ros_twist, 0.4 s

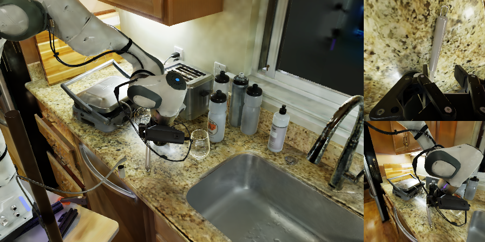R 424 -299 93, 13 38 -91, -54 80 25, 45. Camera -360 -796 830, 74 35 -57, 43 -90 0

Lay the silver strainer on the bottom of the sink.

twist: {linear: {x: 0.038, y: 0.042, z: -0.071}, angular: {x: -0.02, y: -0.01, z: -0.03}}
gripper: {position: 0.046}
